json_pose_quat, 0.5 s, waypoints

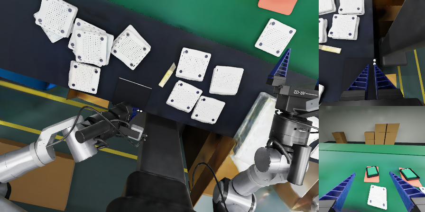R 538 -216 231, 95 15 -27, 16 -99 0, 103. L 138 140 35, 0 -57 -82, -100 0 0, 18. Camera 544 185 767, -43 -15 -89, 32 -95 0
{"right": {"position": [0.538, -0.216, 0.231], "rotation": [0.048, -0.793, -0.065, -0.604], "gripper": 0.103}, "left": {"position": [0.138, 0.140, 0.035], "rotation": [0.212, 0.674, -0.676, 0.209], "gripper": 0.018}}

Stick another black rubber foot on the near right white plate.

{"left": {"position": [0.128, 0.152, 0.021], "rotation": [0.213, 0.674, -0.675, 0.213]}}
